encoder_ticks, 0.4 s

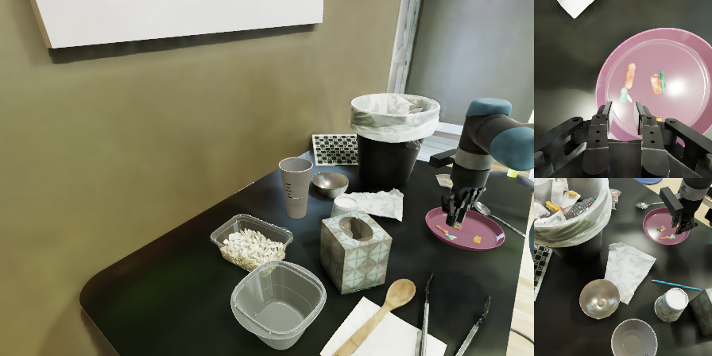R joints -232 -77 143 -156 -90 -32, 327 -199 72, 0 -1 -100, -33 -94 1, 26. Camera 207 598 553, 63 -62 -47, -71 -70 -4
-588,1172,3672,270,1023,1681,26

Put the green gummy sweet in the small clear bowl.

-595,1280,3678,163,1022,1647,22
